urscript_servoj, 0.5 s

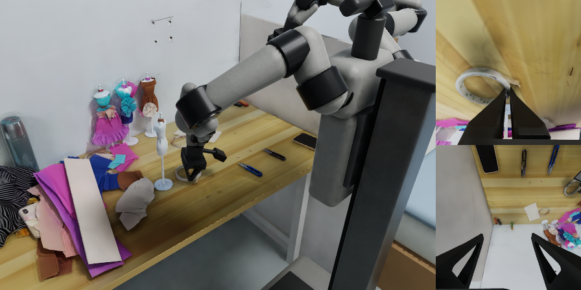R joints -35 83 -4 -140 -5 -46 -89, 369 -180 351, 30 -1 -95, 4 100 0, 90. L joints -50 57 -80 -106 -31 25 -58, 383 235 15, 7 15 -99, -90 43 0, 7. Camera -409 805 772, 63 -55 -54, -66 -75 0
servoj([-0.6105, 1.4528, -0.0710, -2.4503, -0.0850, -0.8065, -1.5529]) # right
rq_move(1) # right
servoj([-0.8701, 0.9949, -1.3898, -1.8475, -0.5397, 0.4281, -1.0149]) # left
rq_move(235) # left

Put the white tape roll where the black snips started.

servoj([-0.6189, 1.4440, -0.0765, -2.4487, -0.0792, -0.8039, -1.5642]) # right
rq_move(2) # right
servoj([-0.8739, 0.9967, -1.3930, -1.8516, -0.5460, 0.4364, -1.0155]) # left
rq_move(255) # left
